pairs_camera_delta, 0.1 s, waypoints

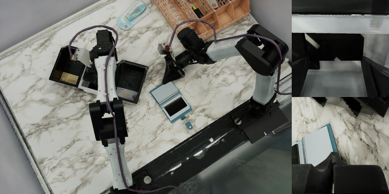R 78 -70 1094, -82 53 22, -25 -67 69, 0. L -172 -92 1096, -39 16 91, 27 -92 28, 84. Camera 1062, 0 -25 -97

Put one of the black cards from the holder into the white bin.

R: position x=+3 y=+1 z=+7 rotation rx=+0.4 ry=+2.2 rz=+0.6 | L: position x=-7 y=-1 z=-12 rotation rx=+1.4 ry=-1.0 rz=-0.1 grip=-6
